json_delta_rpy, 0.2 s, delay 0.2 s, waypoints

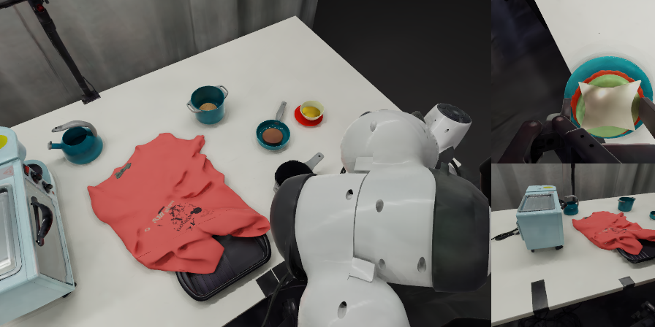R 215 -537 42, -8 13 -99, 81 -58 -14, 71. Camera 209 11 871, 38 -34 -86, -66 -75 0

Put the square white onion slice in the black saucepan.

{"arm": {"position": {"x": 2.2, "y": -3.6, "z": -2.4}, "rotation": {"roll": 0.4, "pitch": -0.1, "yaw": 0.5}, "grip": 0.81}}
